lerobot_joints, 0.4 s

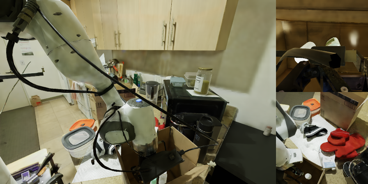R joints -3 20 -26 -141 17 166 -112, 429 -283 119, 8 -13 -99, -94 33 -12, 52. Camera 187 -458 611, 65 67 -36, 72 -70 0
{"j1.pos": -3.0, "j2.pos": 20.2, "j3.pos": -25.8, "j4.pos": -140.7, "j5.pos": 17.0, "j6.pos": 165.7, "j7.pos": -112.1, "grip.pos": 60}

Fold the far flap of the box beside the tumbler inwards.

{"j1.pos": 6.2, "j2.pos": 1.9, "j3.pos": -38.6, "j4.pos": -140.7, "j5.pos": -5.4, "j6.pos": 149.8, "j7.pos": -96.6, "grip.pos": 59}
